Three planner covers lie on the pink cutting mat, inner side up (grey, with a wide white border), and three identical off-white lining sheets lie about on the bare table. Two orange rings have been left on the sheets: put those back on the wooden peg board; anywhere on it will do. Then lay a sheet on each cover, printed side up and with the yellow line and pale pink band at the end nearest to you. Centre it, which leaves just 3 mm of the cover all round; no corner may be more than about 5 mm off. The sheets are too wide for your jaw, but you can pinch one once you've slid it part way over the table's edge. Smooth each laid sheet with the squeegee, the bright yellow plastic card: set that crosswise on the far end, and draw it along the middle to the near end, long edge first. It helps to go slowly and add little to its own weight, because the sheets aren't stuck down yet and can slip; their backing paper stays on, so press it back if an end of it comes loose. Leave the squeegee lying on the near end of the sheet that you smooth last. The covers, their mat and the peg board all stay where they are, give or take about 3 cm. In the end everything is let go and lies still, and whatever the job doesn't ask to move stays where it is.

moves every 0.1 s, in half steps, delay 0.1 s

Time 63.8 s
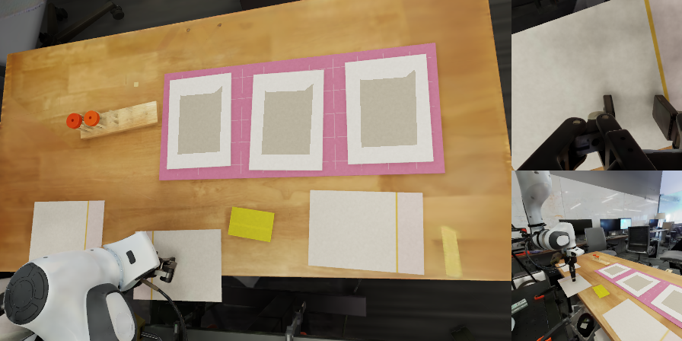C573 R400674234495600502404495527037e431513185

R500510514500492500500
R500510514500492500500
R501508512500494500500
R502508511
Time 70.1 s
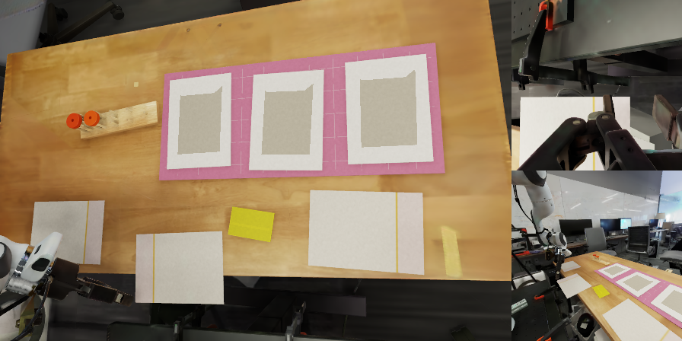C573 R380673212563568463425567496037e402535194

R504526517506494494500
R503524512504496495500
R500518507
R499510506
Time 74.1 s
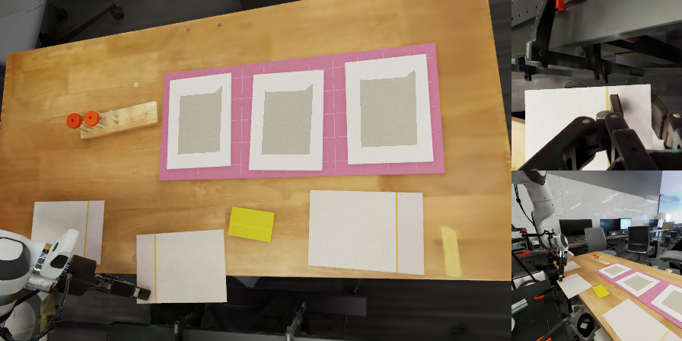C573 R389676214565568466427568496017e403533194

R501474497499500498492
R502474496499500498492
R503470493498502497486
R503470493498502497492
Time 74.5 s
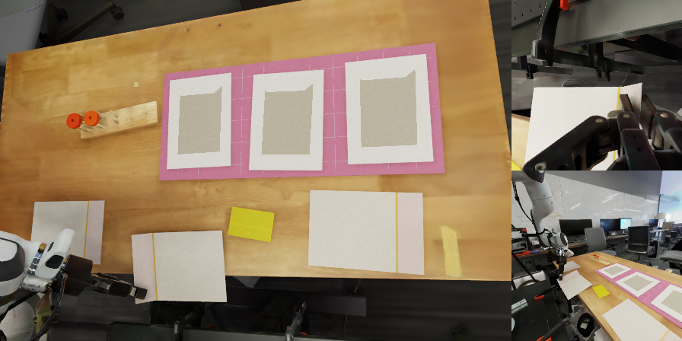C573 R389673215565569467426568497005e404531193

R503468493498502497494
R502468492
R501468490
R502470489
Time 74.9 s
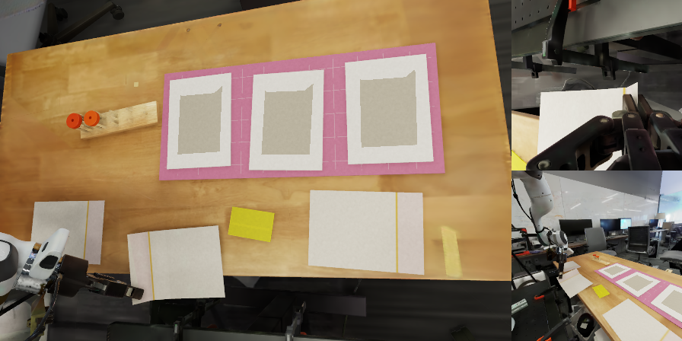C573 R389670215565569468426568497003e406529191

R501474490
R501478487
R499484488
R498488487
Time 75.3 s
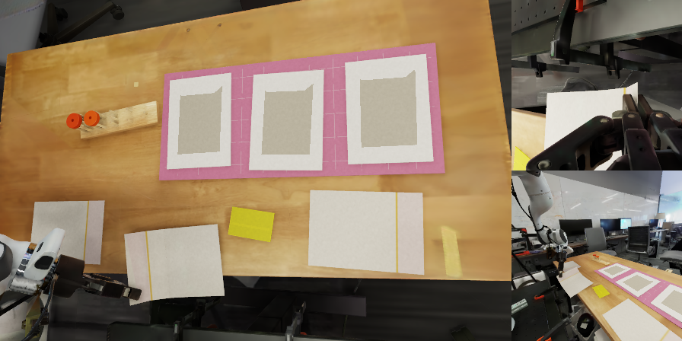C573 R389668216565569468426568497003e406528191

R498490487496502498499
R498490487495502496499
R498490487496502498499
R497490488
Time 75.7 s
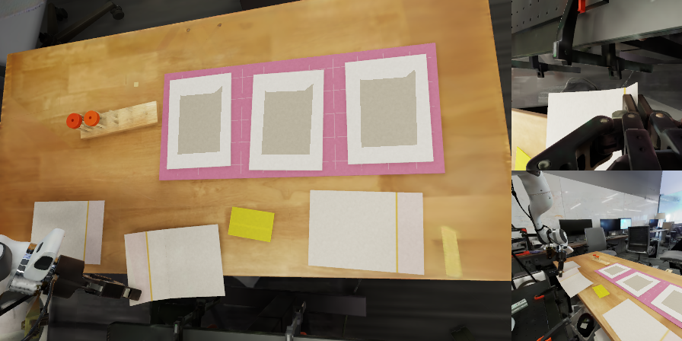C573 R390667215565568467427568497003e406528191

R494494492
R494496492
R497498495
hold
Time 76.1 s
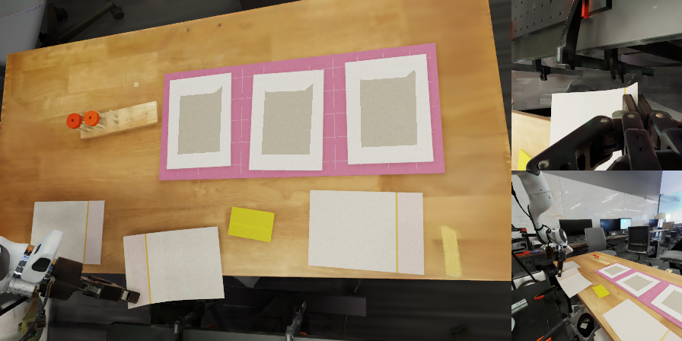C573 R390666214565568466427568496003e406527190

hold
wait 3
R504492507
R511482512
R527456525
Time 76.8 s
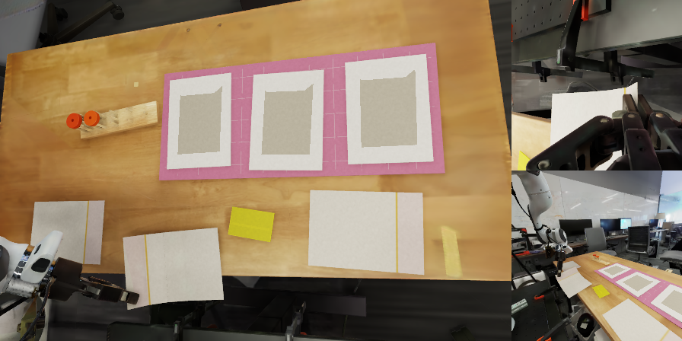C573 R390666214565568466427568496003e407527190

R540434538
R558414555500498500499
R574400564502494499499
R592400576505484497499
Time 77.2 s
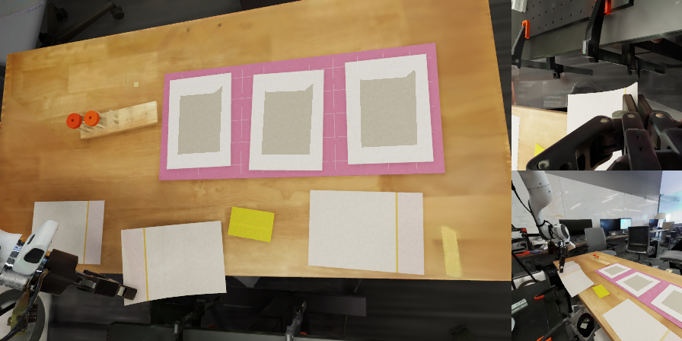C573 R396653221565567464427568495003e413521187

R606406586508474494499
R618416597511462491499
R627422603512456489499
R633428609511450488499
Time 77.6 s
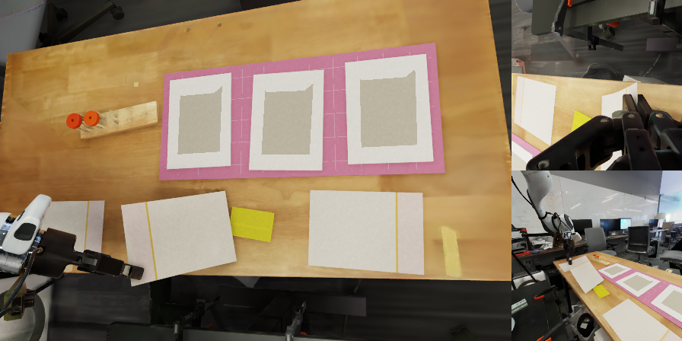C573 R410642234571566476430571488003e420515183

R632432611511448488499
R629446614512442489499
R626458616512436489499
R624476614514428488499
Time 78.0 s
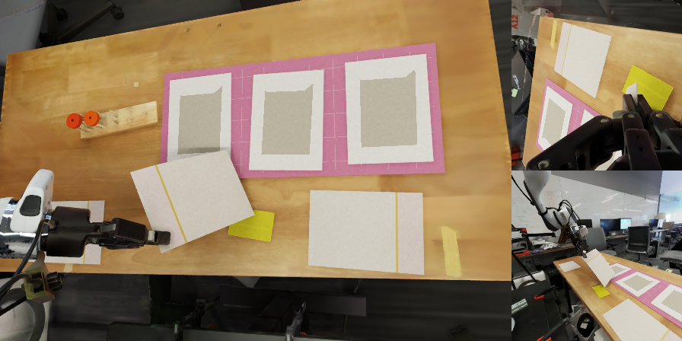C573 R430632251580561498441577475003e427511179

R621490612513422487499
R618500609513418487499
R614506606511416488499
R611512604509420489499
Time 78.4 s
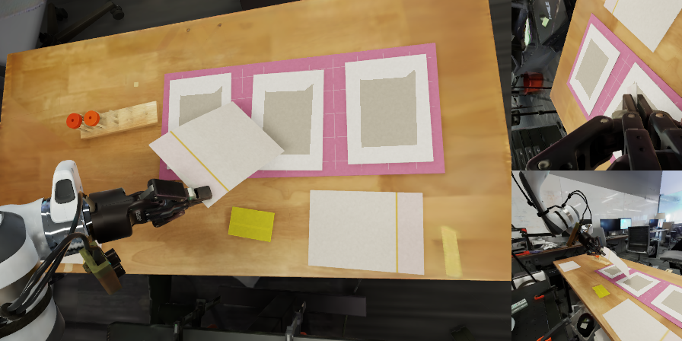C573 R450629270579551533462584461003e435508176

R608518601511424491499
R606530600509432492499
R602542602508438494499
R592564595507448496499
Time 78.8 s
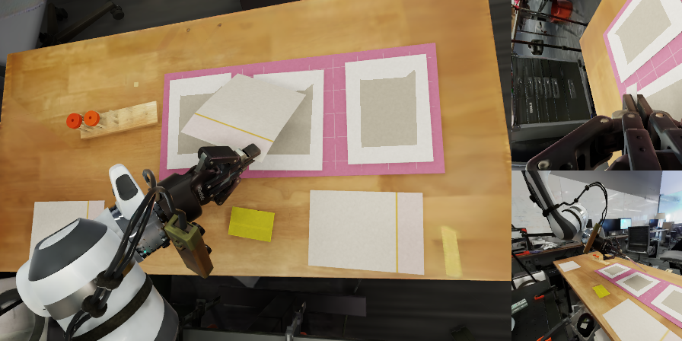C573 R469630285566542562485589456003e442508178

R584582590503456498499
R558604565502464499499
R535620542500470500499
R508628512498476501499
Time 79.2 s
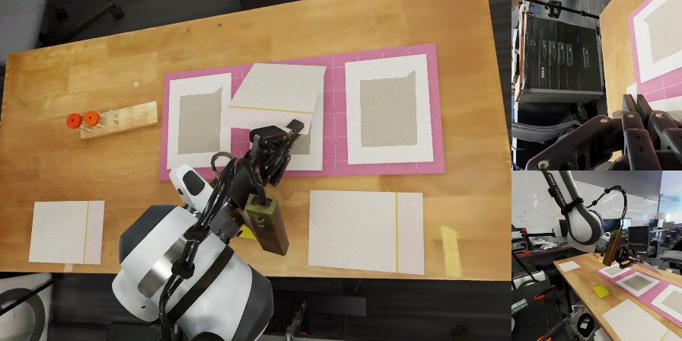C573 R483639293555538575496590457003e444512188

R494626492499480503499
R486612486499484503499
R484600484501486504499
R484584484501490504499
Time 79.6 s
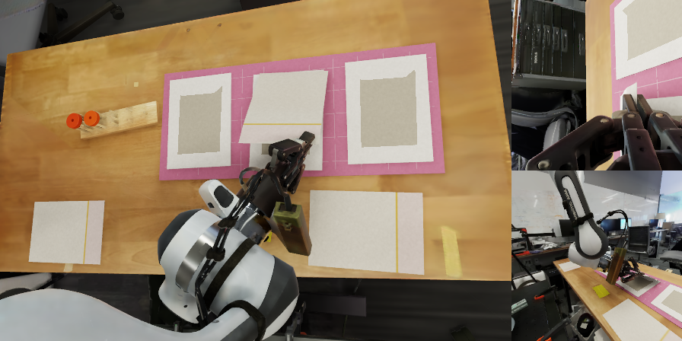C573 R483655291550537578501590457003e442520199

R486572483501492504499
R487560484501494504499
R487552484499494506499
R489542488499494506499
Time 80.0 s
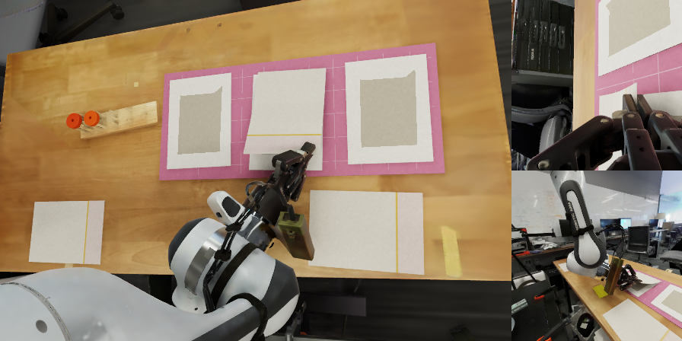C573 R483661288550537578501590457003e440524203

R491534489499494506499
R491528494499494506499
R489524495500494507499
R489520498500494507499
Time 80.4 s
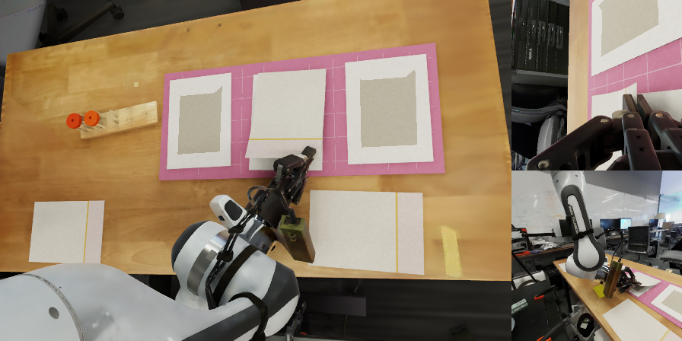C573 R483663288550537578501590457003e440525205

R489520498499494506499
R491520497499494506499
R491520497499494506499
R492518496501496504499
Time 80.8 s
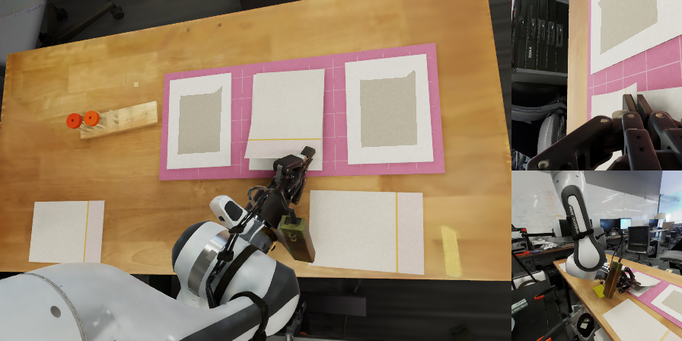C573 R482663288548537579501590457003e440526205

R495512496
R496506498
hold
hold
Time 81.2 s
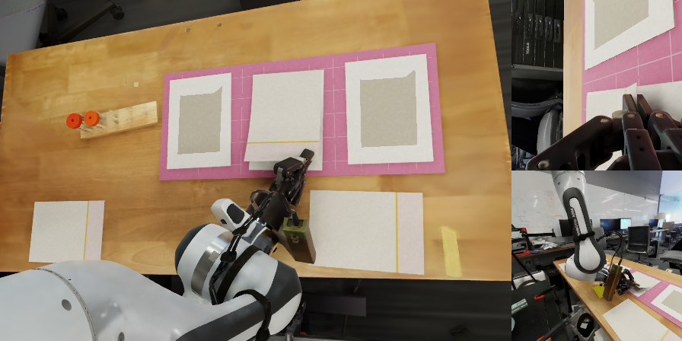C573 R482665287547538580500590457003e440527206

hold
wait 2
R500498500500500500514
R500498500500500500514
R500498500500500500512
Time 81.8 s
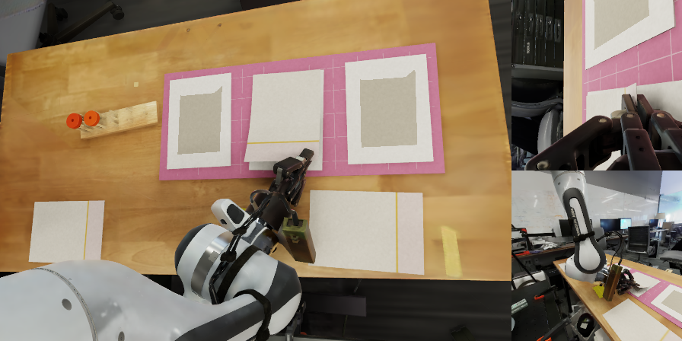C573 R482665287547538580500590457015e440527206

hold
hold
hold
hold
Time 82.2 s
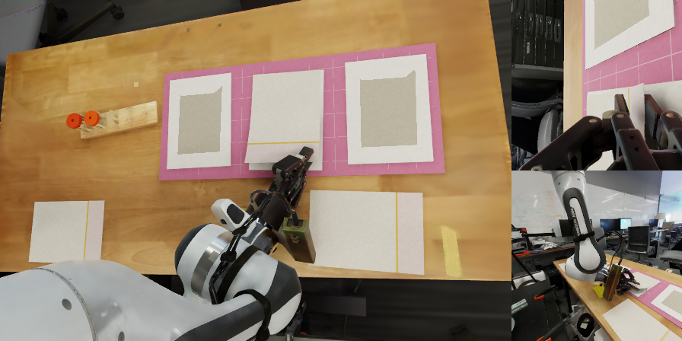C573 R482665287547538580500590457017e440527206

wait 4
R499498496
R499498491
R500498478
R499498467
R497496456
R495496450
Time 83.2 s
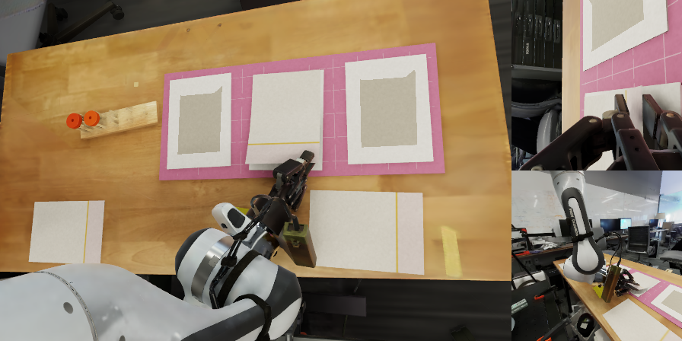C573 R482666284547538579500590457017e440526205

R493494450
R491492451
R492492462
R491492472
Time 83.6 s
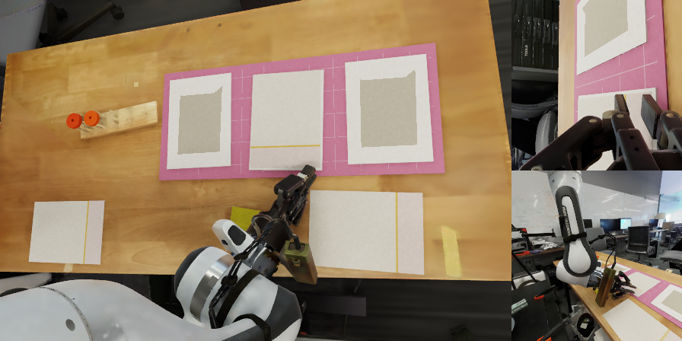C573 R482666277548538579500590457017e440525204

R492492484
R490494492
R492494498
R493496500
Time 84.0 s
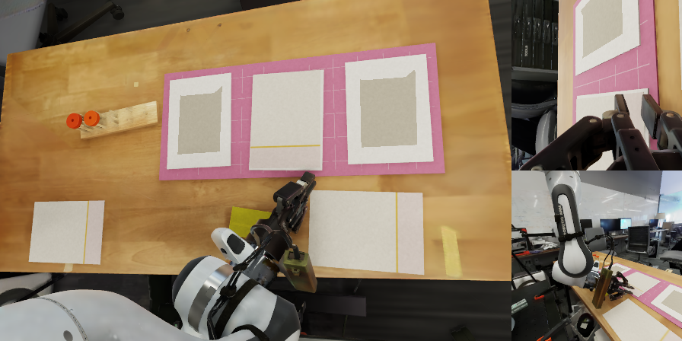C573 R482666275547538579500590457017e440524203

R494496499
R494496499
R494496499
R497498499
hold
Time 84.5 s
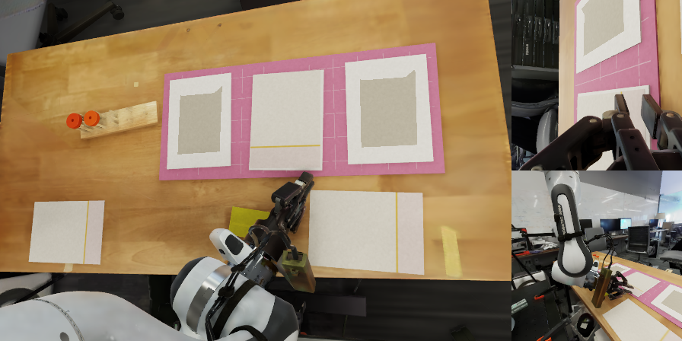C573 R481665275547538580500590457017e440524203

Re490500499
Re490500499
hold
hold
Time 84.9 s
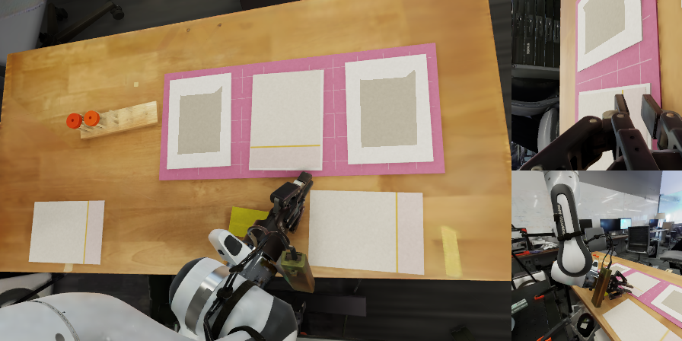C573 R480665275547538580500590457017e439523203

R504502499
R504502499
R502504499
R502504499
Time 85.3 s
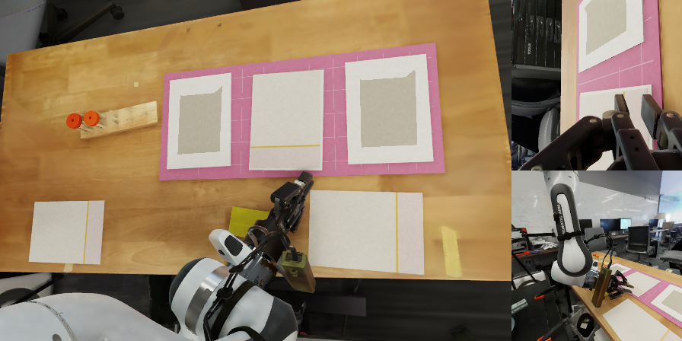C573 R481664275547537580501591458017e439523202

R499504498
R499504498
R499494498
R499482498
R481458496
R462436494
R422420487498504501500
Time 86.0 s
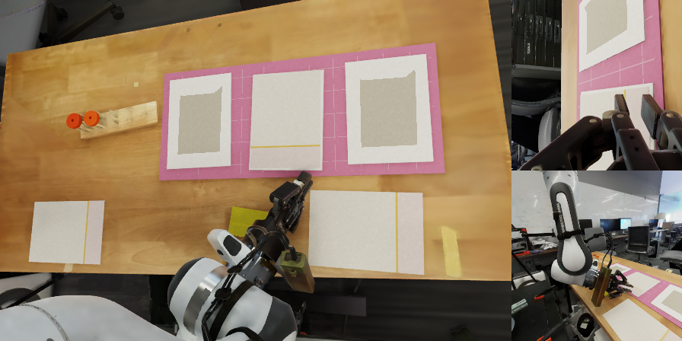C573 R479662275546538580499591458017e438521199

R393410480497506499500
R375392482496520501520
R372380485495532503520
R388366495493548507518
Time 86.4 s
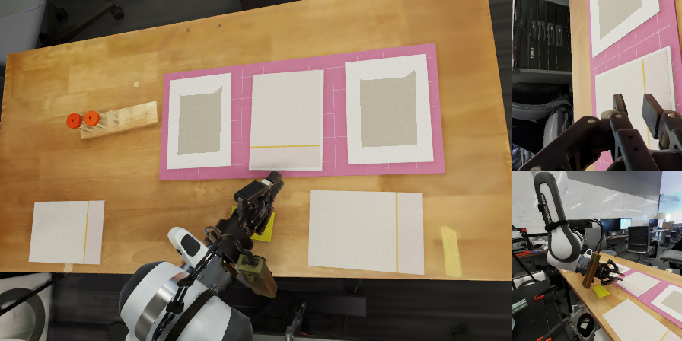C573 R463650274554539575493590458027e437513187

R423394501493540507509
R438390512490548514500
R466424511491536511500
R452422518488548518500
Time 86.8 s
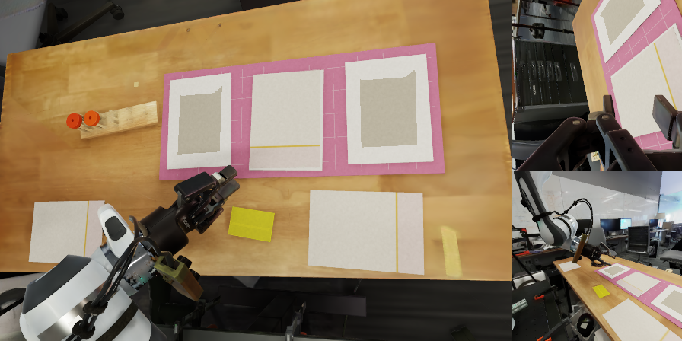C573 R451633274568545557474588461037e437507175

R435418522486560526500
R417424527484570537500
R402432534485572546500
R401466535485570553500
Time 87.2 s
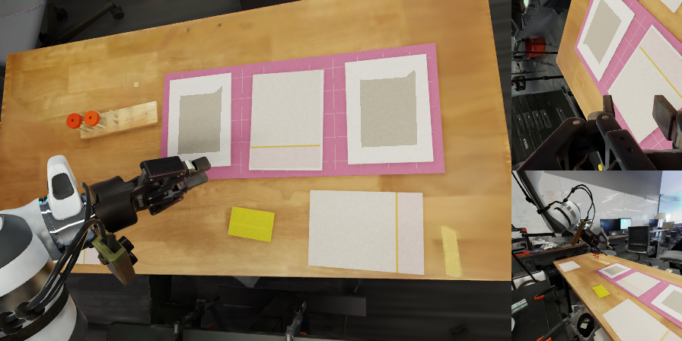C573 R441623275572561533447579470037e437506173

R405496535484568559500
R405538535486564565500
R407566538488560568500
R407598541493556572500
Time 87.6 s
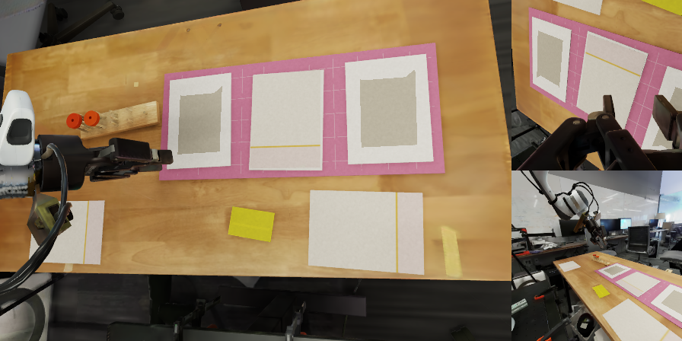C573 R426623278553584508416554492037e435508178

R405620542498552576500
R399632529501544569500
R392632515502538564500
R374614484502526547500
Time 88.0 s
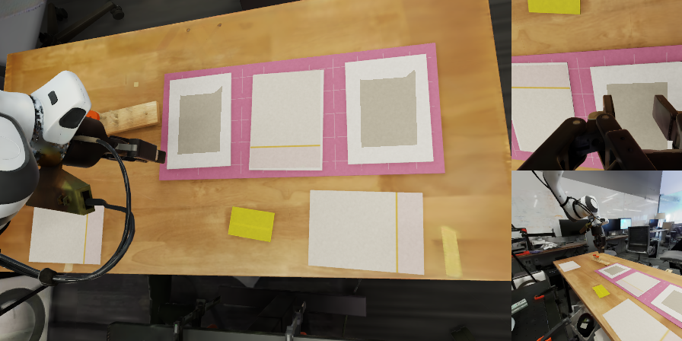C573 R412640283519598500403519517037e433513186

R359596455499516532500
R345572430498510518500
R336556417498506511500
R335548411497502507500
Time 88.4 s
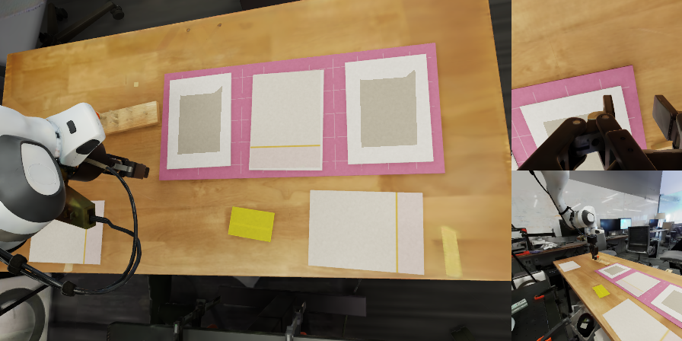C573 R391652276507600500403507523037e429516190

R338548409
R343550410
R347552415
R355556424e427540506
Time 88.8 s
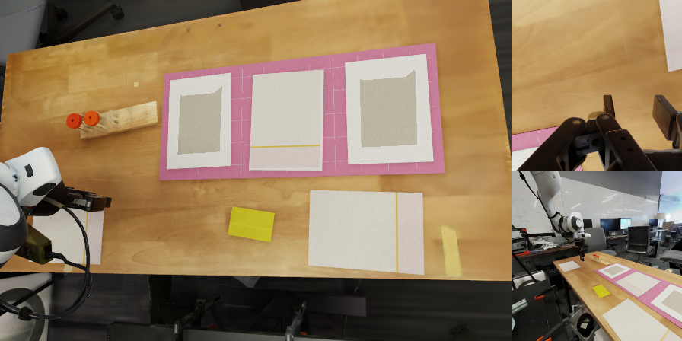C573 R366658261504600499403505524037e421519190

R362558434e422546509
R390564454
R418570471
R455570494
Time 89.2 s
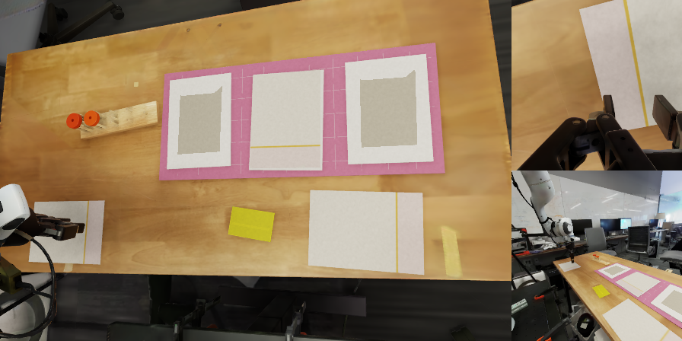C573 R347665250504600499403504523037e412523190

R481568508
R493558514
R497546514
R495534511
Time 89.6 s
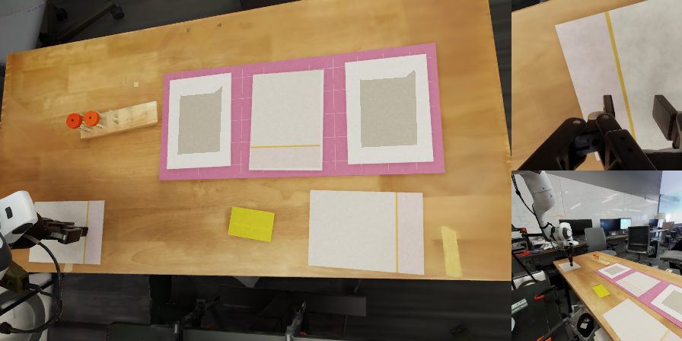C573 R346673250504600499403504524037e408528192

R493524507
R494518506
R494514506
R496512505
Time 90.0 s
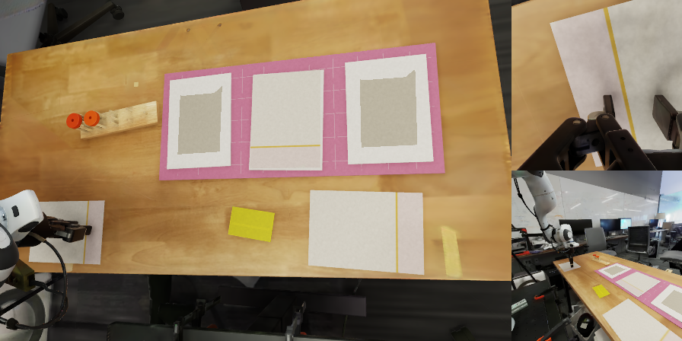C573 R345674251504600499403504524037e407529193

R496512505
R495512503
R497512502
R497508502
R498506501
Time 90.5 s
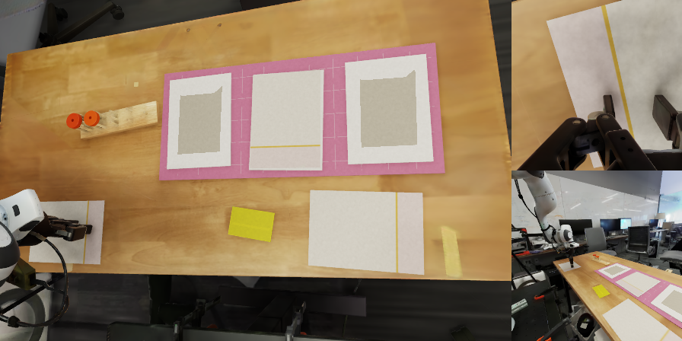C573 R345675251504600499403505524037e406530193

R500506500
R501506497
R501506497
R501504497
R501504497
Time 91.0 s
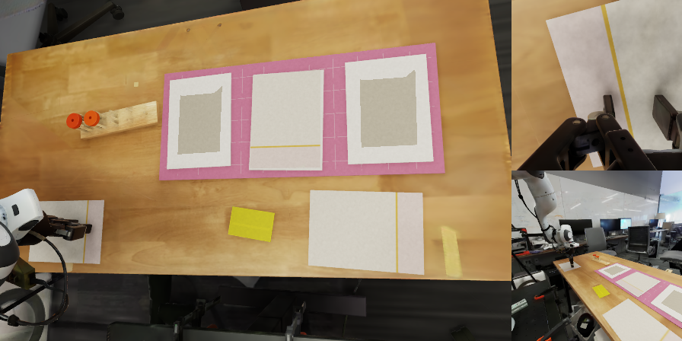C573 R345675251505600499403505524037e406530193

R501504497
R501504497
R501504497
R501504497
R504504495
R506504494
R511504488
R517504482
R524504474
R531504467
R538504460
R545504453
R553502446
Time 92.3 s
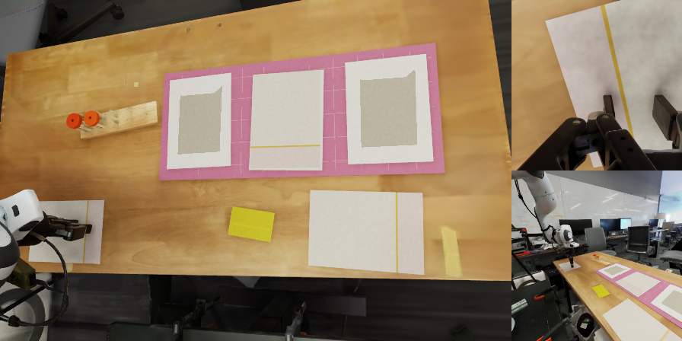C573 R345675251504600500403504524037e407530193

R558502439
R561502437
R564502438
R564502438
